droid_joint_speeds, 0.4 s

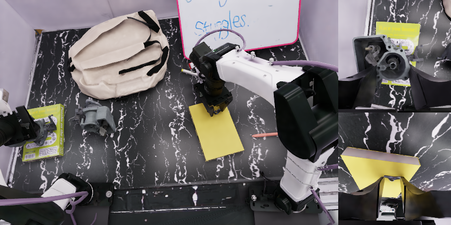R joints 33 116 82 -56 0 6, 285 -119 34, 0 -1 -100, 45 -89 1, 37. L joints 55 65 40 -29 23 34, 194 497 106, 64 22 -74, 26 -96 -6, 62. Camera 9 -19 717, 36 8 -93, 2 -100 -8

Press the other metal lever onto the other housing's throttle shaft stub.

[0.00, 0.00, 0.00, 0.00, 0.00, 0.00, 1.00, 0.10, 0.11, -0.04, -0.21, 0.09, 0.00, 0.75]
